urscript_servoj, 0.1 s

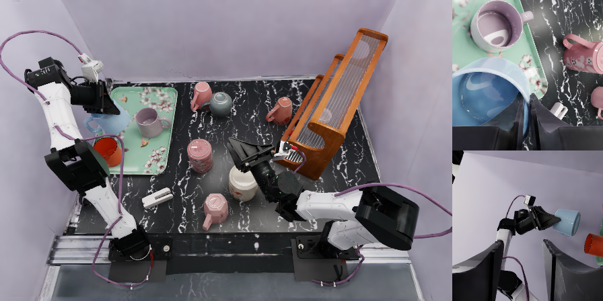R joints 62 77 24 71 33 79, 237 2 283, 86 44 27, 25 10 -96, 45. L joints 26 115 125 -84 44 34, 395 388 243, 49 -54 -69, -36 -84 41, 7. Camera -179 20 953, 50 1 -86, 0 -100 -1
servoj([1.0772, 1.3393, 0.4230, 1.2402, 0.5732, 1.3764]) # right
rq_move(126) # right
servoj([0.4620, 2.0103, 2.1877, -1.4718, 0.7672, 0.5905]) # left
rq_move(236) # left

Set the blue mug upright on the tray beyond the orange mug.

servoj([1.0975, 1.3003, 0.4105, 1.1029, 0.5946, 1.3696]) # right
servoj([0.4920, 2.0414, 2.1843, -1.4492, 0.7472, 0.8431]) # left
rq_move(255) # left
